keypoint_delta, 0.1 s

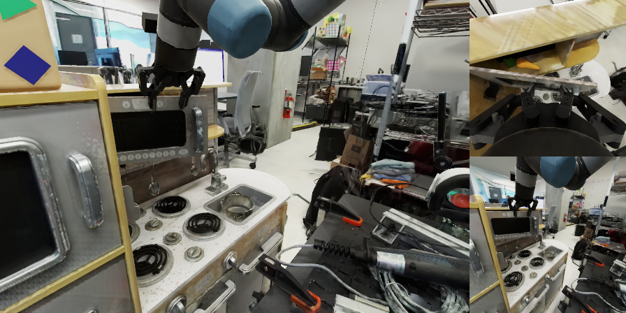R -150 78 545, -30 83 48, 85 0 53, 58. Camera 473, 1 35 94, 100 -3 0

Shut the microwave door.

R498508524490497490490496506
